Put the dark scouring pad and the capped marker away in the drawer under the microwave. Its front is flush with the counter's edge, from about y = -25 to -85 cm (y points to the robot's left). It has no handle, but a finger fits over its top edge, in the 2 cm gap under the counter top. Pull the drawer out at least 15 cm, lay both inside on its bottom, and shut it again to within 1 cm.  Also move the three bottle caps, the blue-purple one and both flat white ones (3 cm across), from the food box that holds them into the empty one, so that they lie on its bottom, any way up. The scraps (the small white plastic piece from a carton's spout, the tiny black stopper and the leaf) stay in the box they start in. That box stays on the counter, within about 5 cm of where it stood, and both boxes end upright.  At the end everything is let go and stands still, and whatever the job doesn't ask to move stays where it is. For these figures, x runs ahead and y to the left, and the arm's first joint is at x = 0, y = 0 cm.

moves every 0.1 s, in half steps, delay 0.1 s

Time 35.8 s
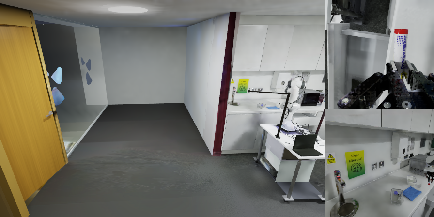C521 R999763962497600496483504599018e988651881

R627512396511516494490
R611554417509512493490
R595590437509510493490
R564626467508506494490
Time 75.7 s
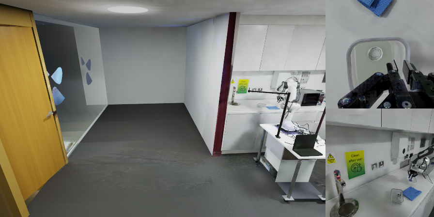C521 R999763999487597522446474580017e986659903

R337486443473504486500
R325500437472506484500
R326504432474506483500
R333500431474506483500
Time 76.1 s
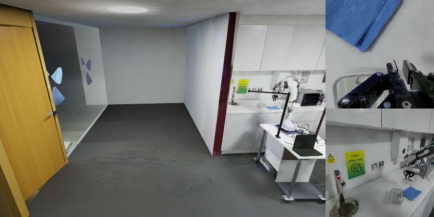C521 R999762999492599511444487582017e980656898

R339498429474508483500
R344496432475508481500
R348502434478508482500
R351508437481506482500
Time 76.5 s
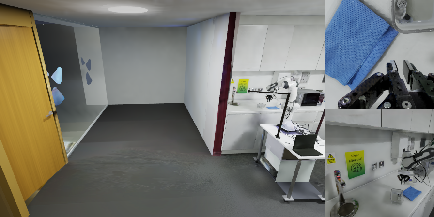C521 R975763999498600499444500583017e975655896

R368516444485506484500
R385520451489506486500
R423520461491506489500
R455520469494506489500
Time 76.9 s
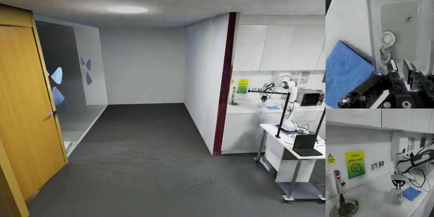C521 R952765999501600494444506583017e971655896

R487514477495508491500
R506508482497506490500
R513502484498506491500
R512500486498506491500
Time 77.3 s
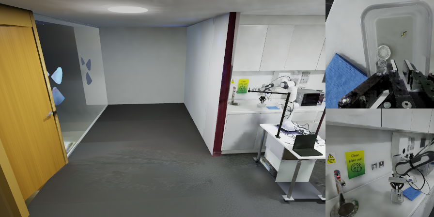C521 R949767999502600493444507583017e969655896

R512500486498506491500
R512500486498506491500
R509500485497504492500
R506500488
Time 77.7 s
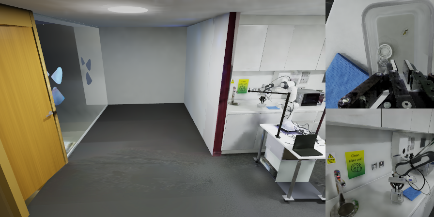C521 R950767999504600492446509584017e969655896

R504498492
R503496495
R505496496
R503496498
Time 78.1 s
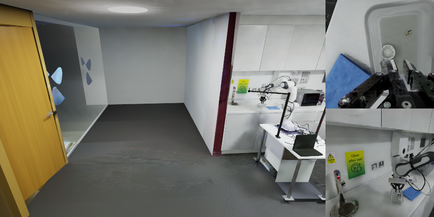C521 R950767998506599491447510584017e969655896

R502496499
hold
hold
hold
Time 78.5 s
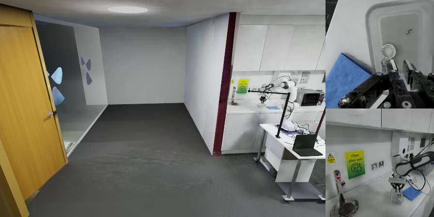C521 R950767998506599491447510584017e969655896

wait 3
R500506497501492502500
R499512496501486502500
R498526494501480502500
R498538494503476500500
R497550500504480502500
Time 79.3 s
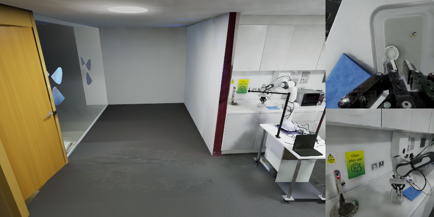C521 R951769996506599490442512581017e969655896

R497558505504486502500
R496556511504492502500
R495552517504494502500
R495538519504494502500
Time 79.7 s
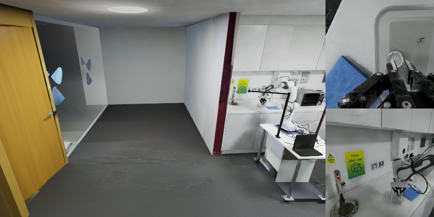C521 R951775994507599490440512579017e969656897

R495526519504494502500
R495516519504494502500
R495512519504496502500
R495510519504496502500
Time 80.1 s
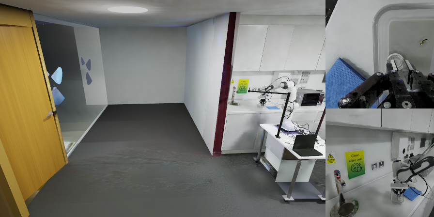C521 R951777995507599491439512578017e969656898

R495510517
R496508511
R496506508
R498500507
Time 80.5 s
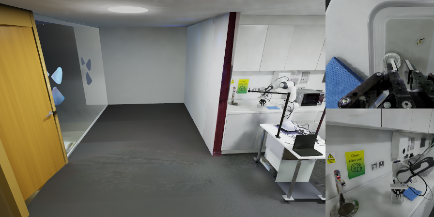C521 R950779996507599492438510578017e968657899

R499498506
R501496504
R502498503
hold
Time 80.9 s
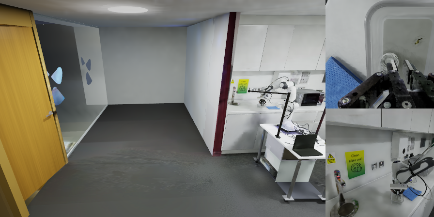C521 R950779997506600493438510578017e968657899

hold
hold
hold
hold
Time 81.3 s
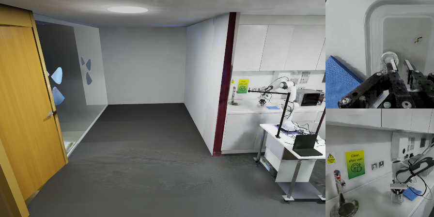C521 R950779997506600493438510578017e968657900

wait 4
R499506496
R501514494
R501520494
R502524496
R500524497
R500522500
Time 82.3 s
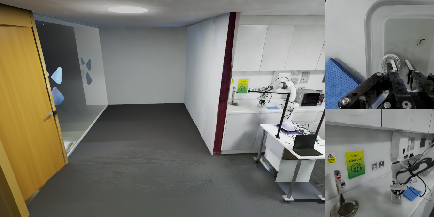C521 R950781996507599491438512577017e968658901

R500518503
R498516504
R498512504504500502482
R498508504504500502482
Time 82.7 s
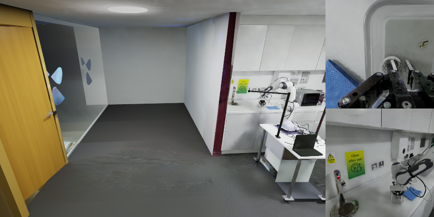C521 R950783996507599490438512577014e968658902

R498508504504500502486
R500506503504500502493
R500506503504500502493
R498506501504500502493
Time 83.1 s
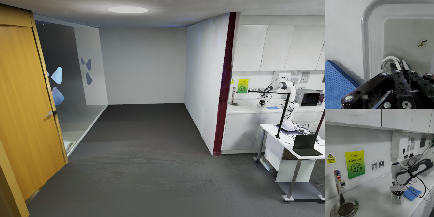C521 R950783997507599491438511577006e968658902

R499506498
R499506496
R501506494
R501506494
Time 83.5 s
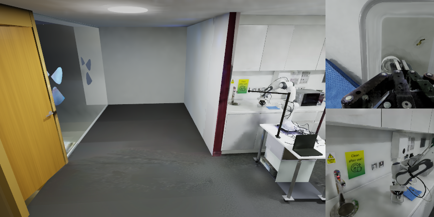C521 R950783997506599492438510577006e968658902

R501506494
R501506494
R501506494
R499506493
R499506493
R499506493
R499506493
R498490497
R494474499
R494432499
R494392499
R506364498498498501493
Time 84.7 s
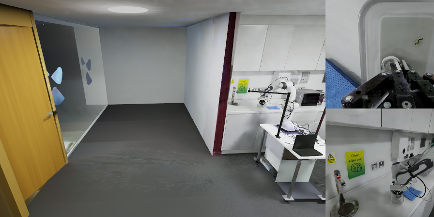C521 R950780998506600493437509577006e969657900

R519350495500498503493
R560378501502492506493
R593412508504486512493
R629450515505480516493
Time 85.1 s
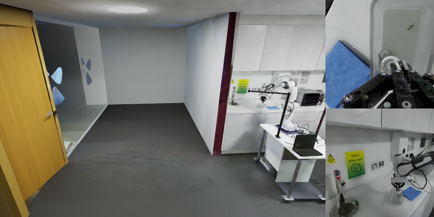C521 R956762999505600498434505575006e971654894

R650476519506478521493
R658490522509476521493
R656496526513474523493
R651496533515474522493
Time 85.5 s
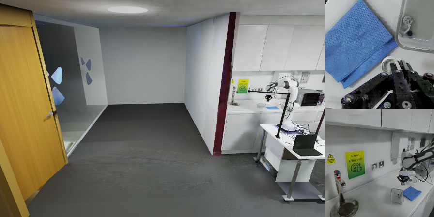C521 R982760999497600502425496566006e976654893

R648498538515472522493
R649498546515472522493
R649498556515472522493
R651504561513476520493
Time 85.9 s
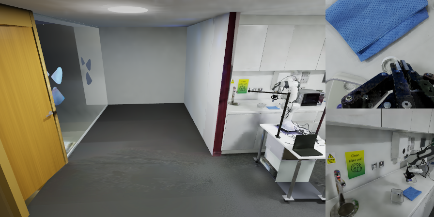C521 R999761999486599509418484554006e982656897

R651510561509478518493
R634518557505482516493
R619522556503486513493
R581516548500490510493
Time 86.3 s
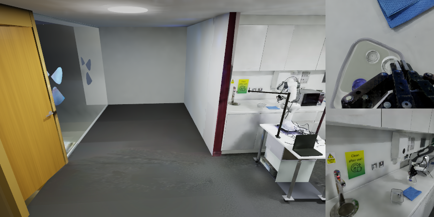C521 R999765999480597513415476546006e989661906

R551510541499494508493
R518498532498496507493
R499488524498496507493
R490482516499496506493
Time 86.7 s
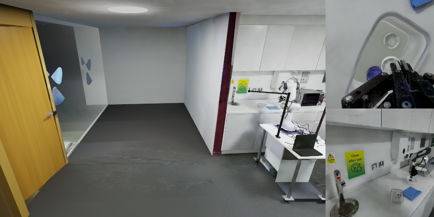C521 R999769999479597513414476545006e994666913

R489480512499498506493
R486480508498498507493
R485480507498498507493
R489484506
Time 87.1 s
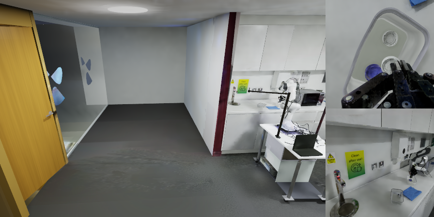C521 R999767999478597512414474544006e994667913

R494492505
hold
hold
hold
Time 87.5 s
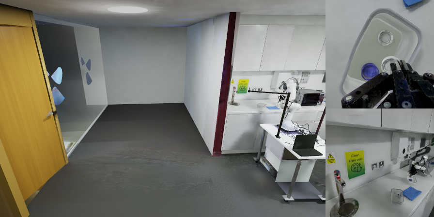C521 R999766999476596512414473544006e994667914

hold
hold
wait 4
R505510496500494500494
R511520494500488500494
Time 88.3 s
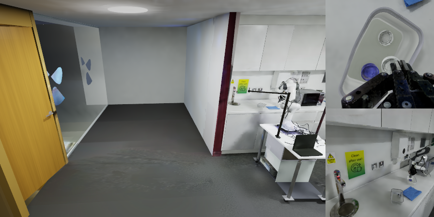C521 R999767999476596512414474543006e994668915

R511546494500488500494
R512570496500490500494
R509576498500494500494
R510574503
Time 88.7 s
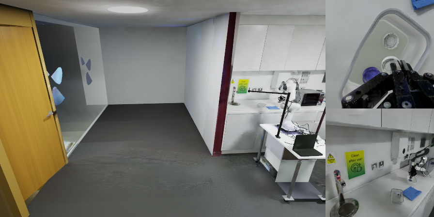C521 R999773999475596509412473538006e995669916

R508560507
R507546505
R505528506506502498494
R502516506506502498494
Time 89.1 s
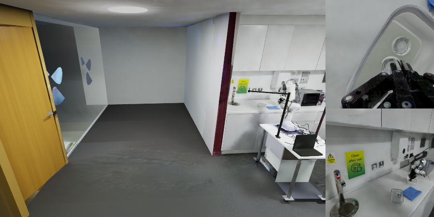C521 R999781999475596508411474538006e996672919

R502510506506502498494
R502510503
R502508503504502499514
R500508500504500499512
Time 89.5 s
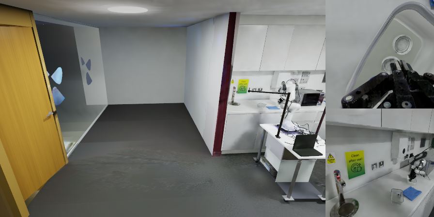C521 R999781999475596509411474538006e996672919

R500508497502500499511
R498502497
R498500497
R498500497
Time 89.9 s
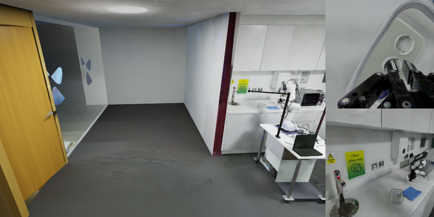C521 R999782999475596510411473538018e997672919

R498500497
R498500497
R498500497
R498500497
R498500497
R499500496
R499500496
R499500496
hold
R500484497
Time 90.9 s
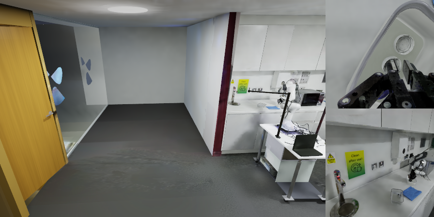C521 R999782999476596511411473538018e997672919

R502470496
R502434499
R502396499
R507362502497502492500
R516340508492504483500
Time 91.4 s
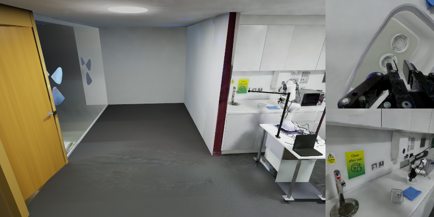C521 R999774999477597510410475536018e995669916

R527350512485506471500
R532368518480506462500
R529406520481506467540
R525438521486508473540
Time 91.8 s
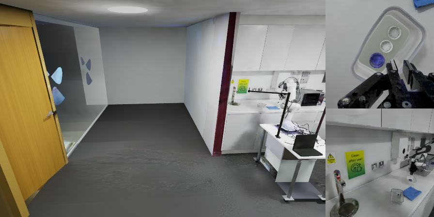C521 R999754999492600504407491536021e992666913

R521466517490508485540
R519482511493508491540
R517488509493508495540
R516490510495506497540
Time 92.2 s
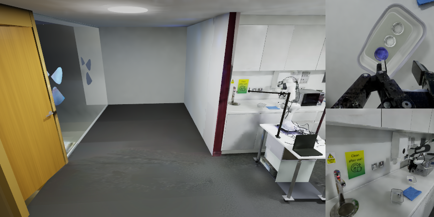C521 R999751999498600502407497537055e991666913

R512488511495506497531
R512488511496506498523
R510488513498506497515
R507488515500504497506
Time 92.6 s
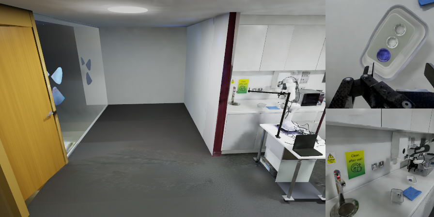C521 R999751999499600500408499539087e991667914

R504488512
R502492506
R501494502
hold
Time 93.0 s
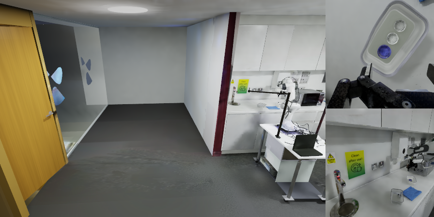C521 R999749999500600500408500539087e991668916

hold
hold
hold
hold
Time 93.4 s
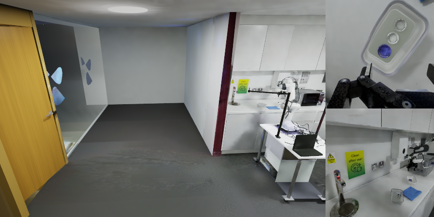C521 R999749999500600500408500540087e991668916

hold
hold
hold
hold
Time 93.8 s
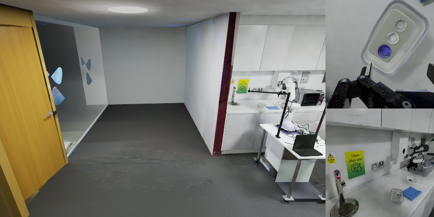C521 R999749999500600500408500540087e991668916

hold
hold
hold
hold
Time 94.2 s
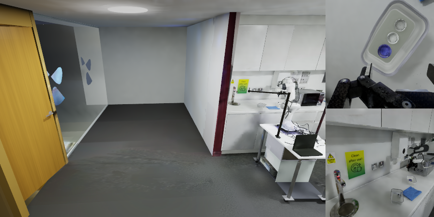C521 R999749999500600500408500540087e991668916

done
